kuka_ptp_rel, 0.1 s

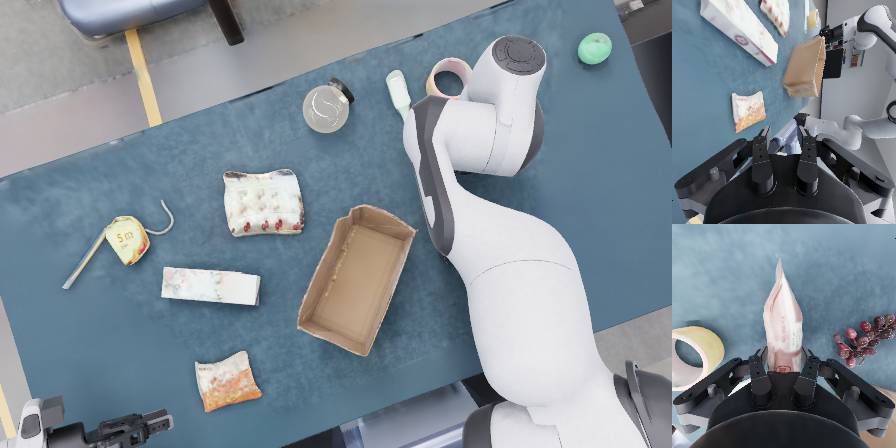R joints -138 -48 132 -102 42 119 36, 608 -247 55, -16 3 -99, -95 28 16, 53. L joints 36 16 13 -129 -32 88 28, 310 408 163, -9 -86 -50, -6 -49 87, 42. Camera 483 48 952, 7 -3 -100, -30 -95 0

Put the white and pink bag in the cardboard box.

R: PTP_REL {A1 0.74, A2 0.46, A3 -0.26, A4 -0.98, A5 0.21, A6 1.43, A7 -0.15}
R: GRIP(53.4)
L: GRIP(42.2)
